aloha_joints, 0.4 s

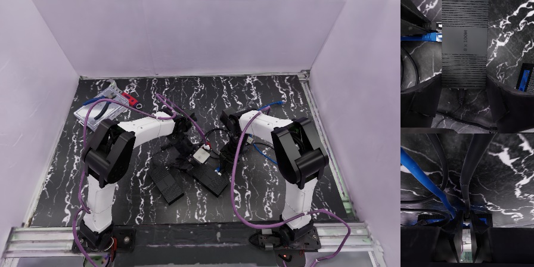R joints 26 112 73 -57 -12 66, 247 -110 15, -20 13 -97, -65 -76 3, 10. L joints -37 121 86 -59 47 94, 245 -5 28, -48 -56 -67, -77 64 1, 65. Camera -117 -14 843, 53 -1 -84, -2 -100 0
[-0.640, 2.119, 1.507, -1.021, 0.817, 1.638, 0.76, 0.446, 1.962, 1.271, -0.997, -0.217, 1.154, 0.11]

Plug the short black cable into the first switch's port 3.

[-0.639, 2.134, 1.511, -0.997, 0.777, 1.626, 0.46, 0.456, 1.950, 1.257, -1.005, -0.239, 1.161, 0.00]
